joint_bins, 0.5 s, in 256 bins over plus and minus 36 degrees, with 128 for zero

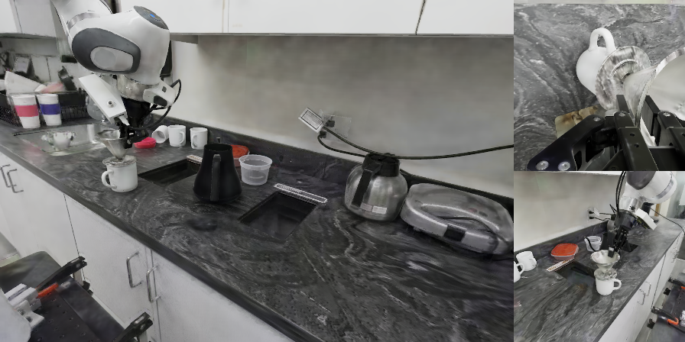R joints 19 -17 -2 -152 44 138 -15, 399 207 161, 3 51 -86, 3 86 51, 20. Camera 16 -470 380, 79 49 -38, 55 -83 7

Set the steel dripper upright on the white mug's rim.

128 129 128 129 128 126 130 126
